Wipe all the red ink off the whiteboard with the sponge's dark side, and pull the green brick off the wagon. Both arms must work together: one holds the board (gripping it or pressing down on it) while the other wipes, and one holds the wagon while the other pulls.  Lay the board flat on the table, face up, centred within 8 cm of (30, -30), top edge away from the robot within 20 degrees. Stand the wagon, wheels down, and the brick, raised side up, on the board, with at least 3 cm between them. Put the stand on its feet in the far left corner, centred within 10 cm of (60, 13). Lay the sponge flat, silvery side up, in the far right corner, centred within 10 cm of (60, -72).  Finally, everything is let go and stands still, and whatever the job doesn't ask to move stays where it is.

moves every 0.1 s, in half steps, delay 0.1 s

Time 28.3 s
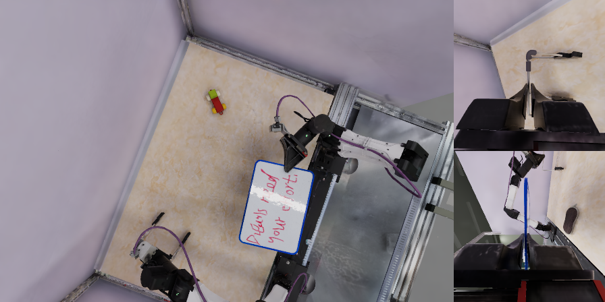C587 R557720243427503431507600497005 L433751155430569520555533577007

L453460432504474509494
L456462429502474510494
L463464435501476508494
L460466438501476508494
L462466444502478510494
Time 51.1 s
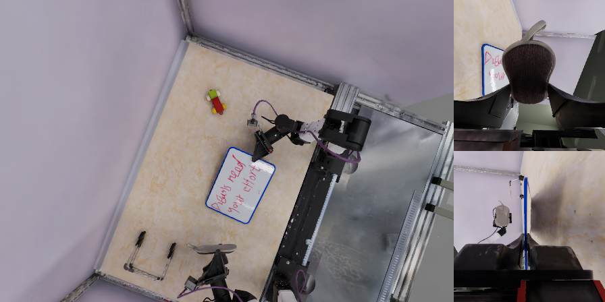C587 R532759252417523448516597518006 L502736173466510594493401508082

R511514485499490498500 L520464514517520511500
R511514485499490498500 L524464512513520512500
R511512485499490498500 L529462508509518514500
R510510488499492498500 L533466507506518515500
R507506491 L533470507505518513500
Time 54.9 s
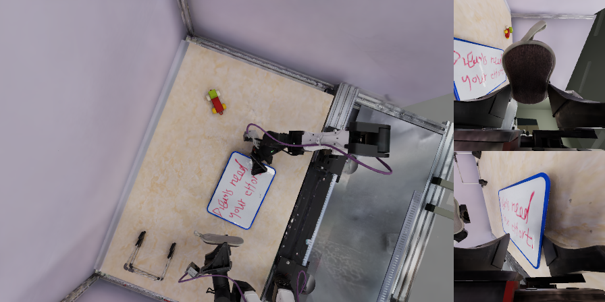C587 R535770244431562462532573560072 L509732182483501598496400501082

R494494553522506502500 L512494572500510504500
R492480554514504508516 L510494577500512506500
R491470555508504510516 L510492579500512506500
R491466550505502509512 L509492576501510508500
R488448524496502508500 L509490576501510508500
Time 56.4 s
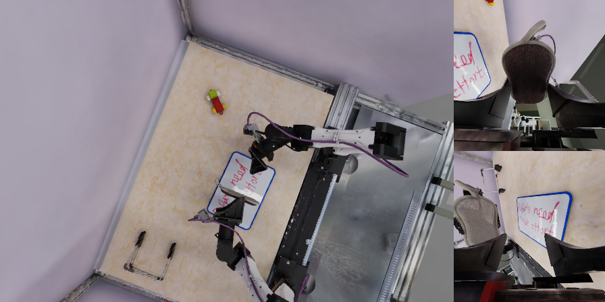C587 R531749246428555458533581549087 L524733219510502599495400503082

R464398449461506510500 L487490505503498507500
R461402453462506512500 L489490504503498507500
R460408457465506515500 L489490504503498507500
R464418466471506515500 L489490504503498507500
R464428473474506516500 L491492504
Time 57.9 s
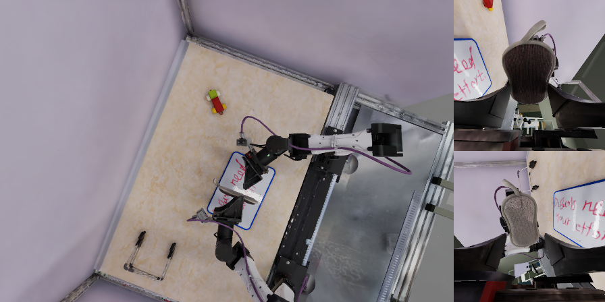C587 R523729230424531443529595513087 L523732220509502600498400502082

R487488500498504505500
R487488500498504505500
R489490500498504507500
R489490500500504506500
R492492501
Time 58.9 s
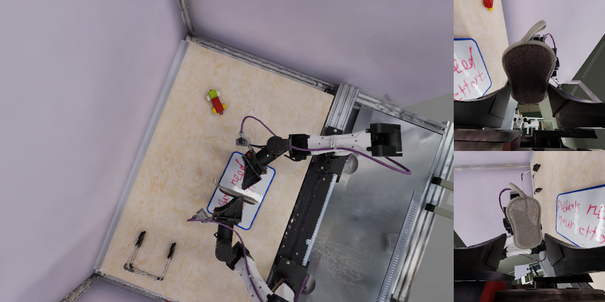C587 R521727230422528445526596511087 L523732220509502600498400502082

hold
R498502490501504502500
R494502479501508504500
R497502480501508504500
R496502491501506502500
R487502499
R479500495
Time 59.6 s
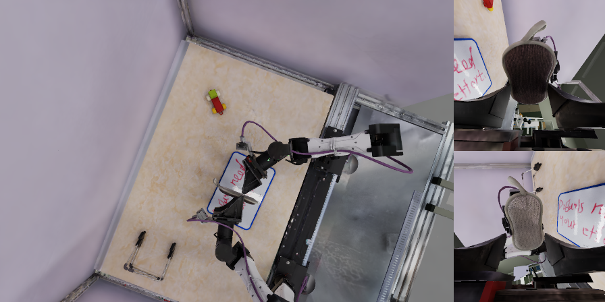C587 R521727226421527446525596512087 L523732220509502600498400502082

R474500488
R470492483
R466480483498502507500
R464474484499502509500
R472474487498502507500
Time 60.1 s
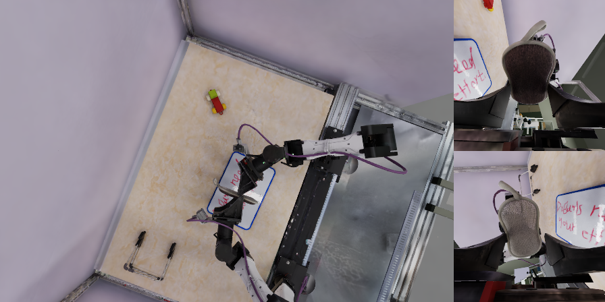C587 R517730224421530447528595512087 L522732220509502600498400502082

R481474490498500507500
R489484493498500507500 L509500501
R492494495498498507500 L511500502
R493500494498498507500 L511500502
R495500493 L511502502
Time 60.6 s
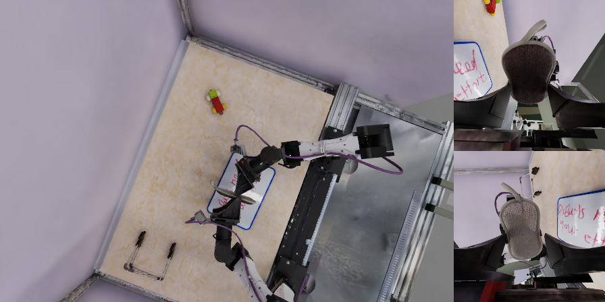C587 R515730224420529448527596511087 L521732220506502600498400502082

R498502494 L511500502
R500502496 L511502502
R497504493492498512500 L509500501
R495510491484498521500
R489510489477498530500 L492500495
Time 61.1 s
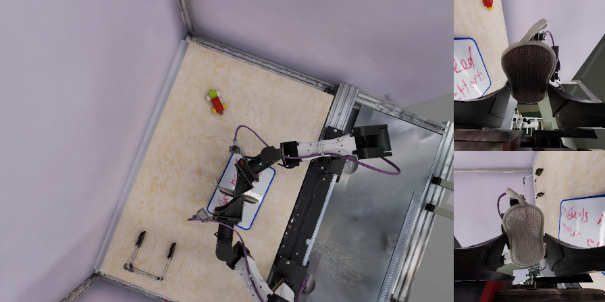C587 R513730223418523447522597509088 L523732220510502600498400502082

R489504487475498537500 L490500495
R495496491481498529500 L490496497
R502492495488498519500 L493492498
R507492497495498508500 L494490500
R506494500 L494492500
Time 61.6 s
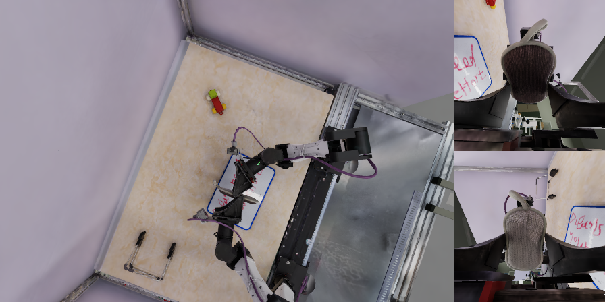C587 R511731222417504445505600498088 L523732220510503599497400503082

R504500499 L494496500
R504504499 L494498502
R504506499 L496500501
R504506499 L496500501
R502506499 L496500501
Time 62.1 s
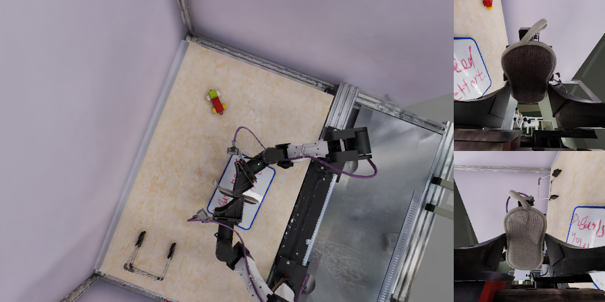C587 R511730222416502445504600497088 L523732220510501600498400502082

R502506499 L496500501
R500504500
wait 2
R500504500
R500504500501500497495
R500504500501500497495
R500504500501500497495
R500504500501500497490
R500502500499500498495
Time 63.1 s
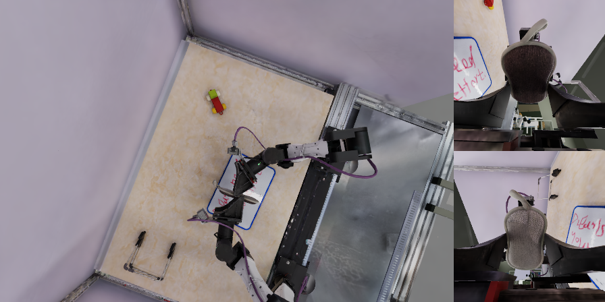C587 R511730222416502445504600497084 L523732220510502599498400502082

R500502500500500500490 L498496501
R500502500500500500495 L498496501
R500502500500500500495 L498496501
R500502500500500500495 L498496501500500500514
R500502500500500500505 L498496501500500500507
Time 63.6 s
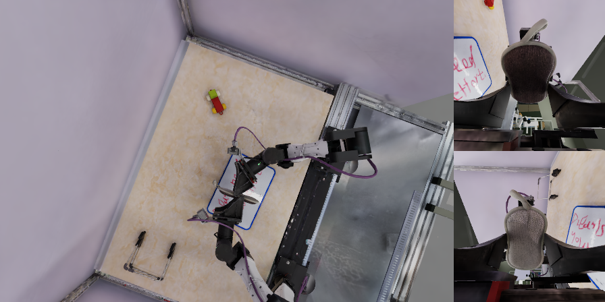C587 R511730222416502445504600497083 L523732220510502599498400502082

L498496501500500500506
hold
hold
hold
L495500481
L488498462
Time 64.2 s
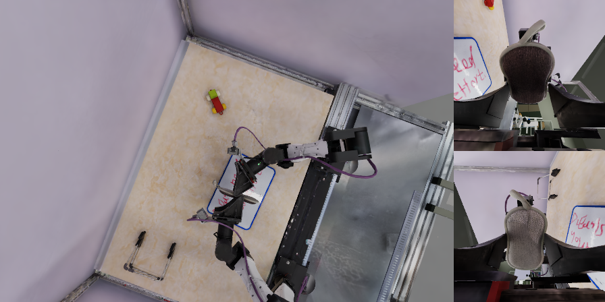C587 R511731222416503445505600497083 L523732220510502599497400503088

L479500433500500500495
L478502412500500500495
L492506415498504501490
R501504508516496503500 L518534429485502495490
R504514518531490503500 L535558440473498491490
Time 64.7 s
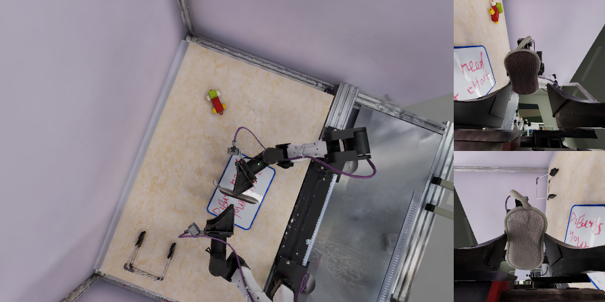C587 R512732222417504445506600498083 L514729209502501600500400501080

R508524527544486503500 L549582443462490484490
R508518533551482506500 L545596445455482483490
R505508537553482510500 L537610445449476478490
R508510533555478511500 L531620446447472477490
R510518533557478509500 L530624444444472476490
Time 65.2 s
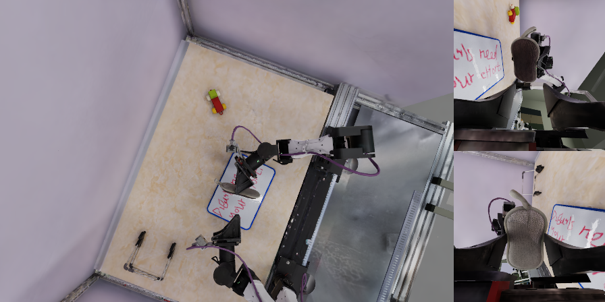C587 R513740226422520441508597522083 L520735201493518598498402517062

R513524534558478506500 L533628441443470474490
R511526536558478506500 L535626440443470474490
R513524536558478506500 L539626438443470474490
R512524538558478506500 L539624438444470476490
R513522540558478506500 L543624439444470476490
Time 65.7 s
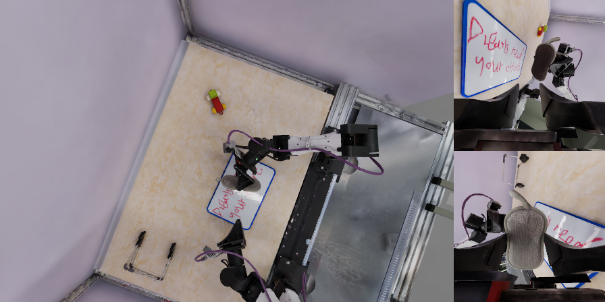C587 R515747231430539441503585553083 L522748192476544587486410541045

R512520544558478506500 L545622436444470476490
R509522548559480508500 L544620435444470476490
R508524550559482508500 L542618435448470475490
R508526550560482507500 L540618436450468476490
R506526551560482505500 L535620446461474476490
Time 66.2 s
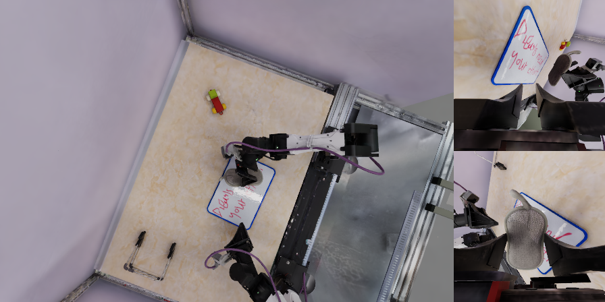C587 R518754236437557446492564576083 L526762185466566567473425560028

R506526549560482505500 L531618456471482481490
R504528550560482505500 L523592470481488484490
R507532547559482504500 L518564480489492487491
R505534543560480501500 L514532493497496493492
R503532544561480503500 L515522494500498494494
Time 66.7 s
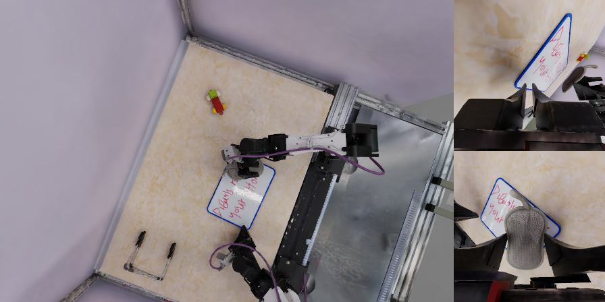C587 R520761244441571461482536592083 L528775180465576554463436567011

R501532542557482504500 L521526492498498490495
R500528540553484504500 L524530489496498489495
R498520535540490504500 L524528489496498489500
R499522526528494500500 L517520494497500493500
R501522519517498500500 L507508497
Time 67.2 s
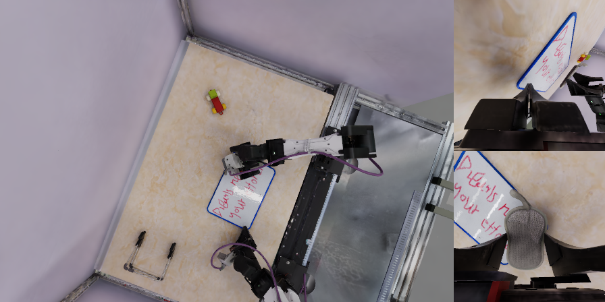C587 R521767249444579476472509596083 L530777179466577554461437567000

R500524513511498500500
R500522506509498501500 L500500500500500500505
R493516505506500504500
R491512504504500505500
R490510502504500505500
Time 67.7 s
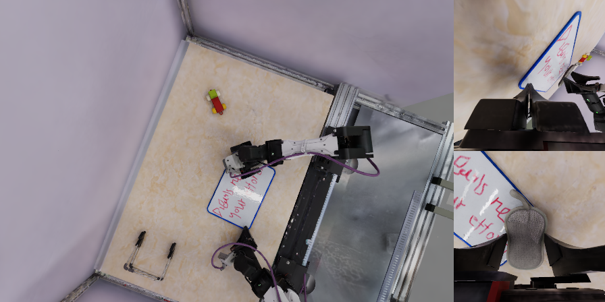C587 R523772251446582480471504596083 L530777179467578553461437567000

R490506502504500505500
R490500502504500505500
R490496502502500506500
R490494502
R492496501
